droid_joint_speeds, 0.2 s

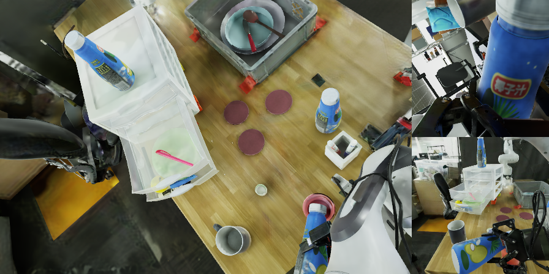R joints -31 55 -8 -76 23 64 129, 420 -193 145, -51 77 -38, -21 -54 -82, 67. Camera 467 -203 979, 26 35 -90, 11 -94 -33

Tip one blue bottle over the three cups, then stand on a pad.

[0.00, -0.01, 0.00, -0.01, 0.00, 0.01, 0.00, 0.68]
